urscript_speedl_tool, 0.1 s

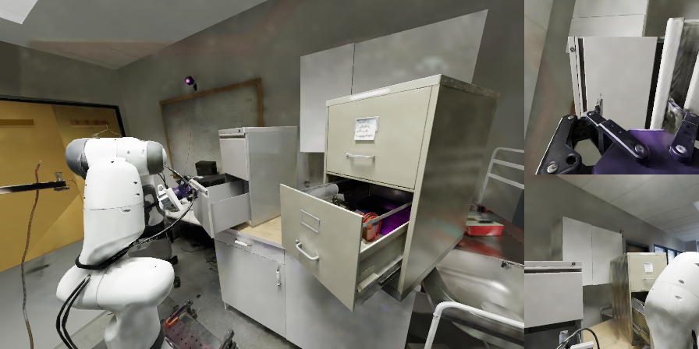R -389 263 956, 76 -32 57, 25 95 19, 83. Camera 639, -1 24 97, 100 5 0

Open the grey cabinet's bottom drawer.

speedl(in_tool([-0.003, 0.007, -0.026, -0.04, -0.01, 0.00]), a=5)
rq_move(0)
